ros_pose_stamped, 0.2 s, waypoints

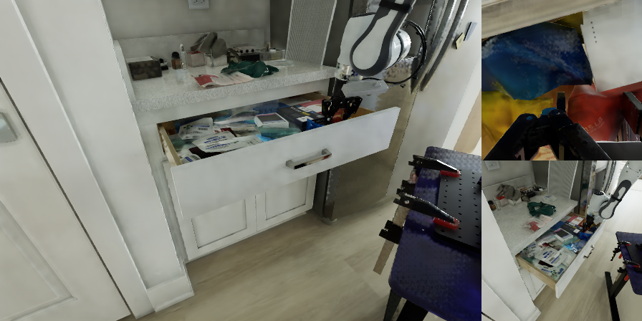R 473 -247 -148, 10 -9 -99, 66 75 0, 57. Camera 236 605 194, 55 -66 -51, -79 -61 -6
pose: {position: {x: 0.4728, y: -0.2465, z: -0.1479}, orientation: {x: 0.351, y: 0.934, z: -0.023, w: 0.064}}
gripper: {position: 0.0567}

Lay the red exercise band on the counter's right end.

pose: {position: {x: 0.4735, y: -0.2500, z: -0.1492}, orientation: {x: 0.349, y: 0.935, z: -0.025, w: 0.064}}
gripper: {position: 0.0564}
